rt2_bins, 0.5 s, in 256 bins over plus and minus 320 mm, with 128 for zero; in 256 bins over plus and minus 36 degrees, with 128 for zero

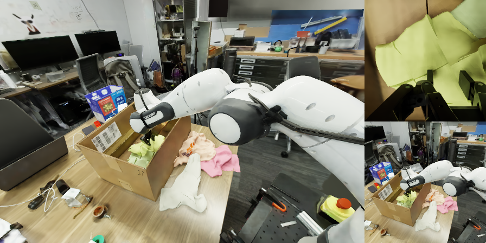R 792 126 83, 11 1 -99, -43 90 -3, 36. Camera 182 340 680, 64 -48 -60, -63 -77 -5

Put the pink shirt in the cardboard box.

0 128 128 135 128 128 128 144
